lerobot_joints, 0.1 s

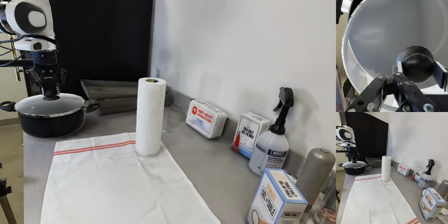R joints 7 11 33 -136 -14 145 142, 381 337 172, 0 0 -100, 100 0 0, 47. Camera 337 -531 448, 54 75 -39, 83 -55 9
{"j1.pos": 7.4, "j2.pos": 11.5, "j3.pos": 33.5, "j4.pos": -135.9, "j5.pos": -13.7, "j6.pos": 144.8, "j7.pos": 141.8, "grip.pos": 53}

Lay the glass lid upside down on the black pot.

{"j1.pos": 7.9, "j2.pos": 13.0, "j3.pos": 32.7, "j4.pos": -135.6, "j5.pos": -15.7, "j6.pos": 145.7, "j7.pos": 143.7, "grip.pos": 8}
